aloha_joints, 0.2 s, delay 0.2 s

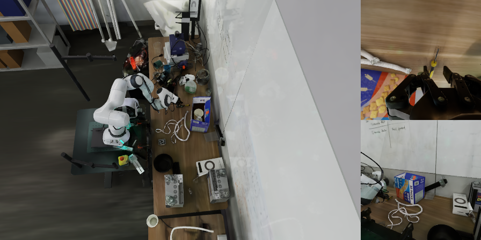R joints 77 80 -38 -103 -11 194 79, 528 385 30, 58 2 -81, -7 100 -3, 42. Camera 450 -806 2053, 2 45 -89, 100 -7 -1
[1.337, 1.394, -0.661, -1.803, -0.184, 3.386, 1.372, 0.48]

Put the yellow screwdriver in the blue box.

[1.314, 1.427, -0.648, -1.769, -0.170, 3.392, 1.385, 0.47]
